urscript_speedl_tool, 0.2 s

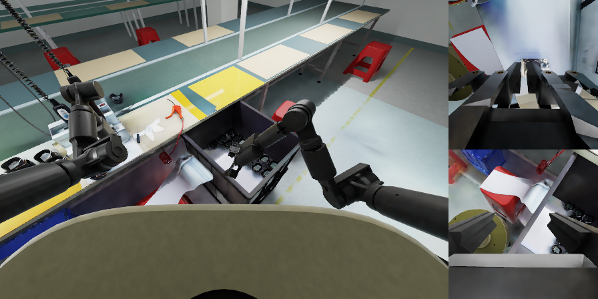R 14 563 331, -49 86 12, 23 -1 97, 78. L -527 648 461, 0 100 0, -45 0 89, 9. Base. Camera 686, 0 81 59, 100 0 0

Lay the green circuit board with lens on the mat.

speedl(in_tool([0.000, 0.000, 0.000, 0.00, 0.00, 0.00]), a=5) # right
rq_move(0) # right
speedl(in_tool([0.000, 0.000, 0.000, 0.00, 0.00, 0.00]), a=5) # left
rq_move(177) # left
set_base([0.000, 0.000, 0.00])
